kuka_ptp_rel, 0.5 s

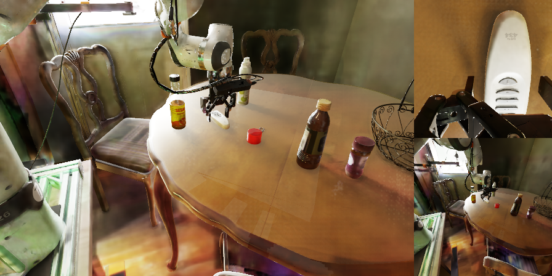R joints 22 51 13 -90 -17 139 -51, 575 386 13, -1 0 -100, -100 -7 1, 77. Camera 227 -393 481, 30 78 -55, 93 -36 0

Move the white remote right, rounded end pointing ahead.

PTP_REL {A1 0.05, A2 0.00, A3 -0.03, A4 0.00, A5 0.02, A6 0.05, A7 0.00}
GRIP(8.3)
